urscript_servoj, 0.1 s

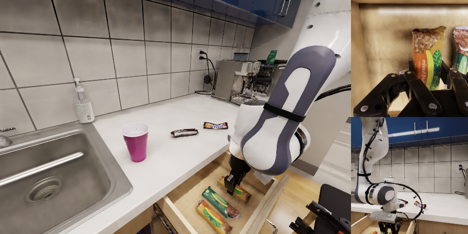R joints -8 30 1 -146 3 175 -10, 419 -53 71, -1 1 -100, 3 100 1, 42. Camera 302 370 541, 66 -62 -42, -68 -74 2
servoj([-0.1335, 0.5213, 0.0110, -2.5479, 0.0467, 3.0553, -0.1767])
rq_move(132)

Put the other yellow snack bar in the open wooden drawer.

servoj([-0.1164, 0.5872, 0.0005, -2.5051, 0.0514, 3.0882, -0.1606])
rq_move(251)
